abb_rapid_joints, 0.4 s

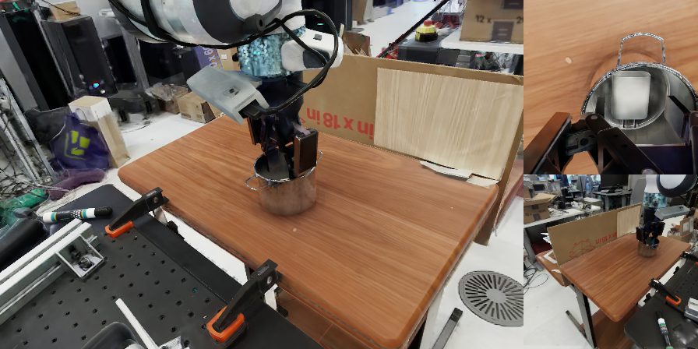R joints -19 20 14 -138 -13 157 18, 494 -24 48, 0 0 -100, 20 98 0, 59. Camera 174 -361 358, 53 65 -55, 72 -68 -12
MoveAbsJ [-18.7,19.7,14.3,-137.9,-13.1,157.1,18.4], vmax, fine, tool0;
g_MoveTo 58.8;

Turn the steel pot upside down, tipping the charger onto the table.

MoveAbsJ [-16.7,19.5,12.4,-138.2,-11.7,157.6,29.8], vmax, fine, tool0;
g_MoveTo 75.1;
